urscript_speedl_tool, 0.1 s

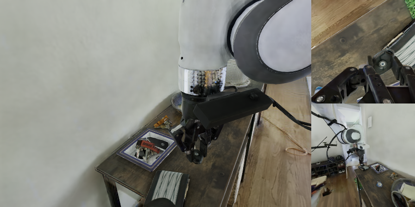R 75 300 338, -2 100 2, -92 -1 -40, 34. Camera 396, -3 43 90, 100 8 0

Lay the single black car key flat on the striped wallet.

speedl(in_tool([0.047, 0.136, 0.057, -0.01, -0.01, 0.14]), a=5)
rq_move(255)
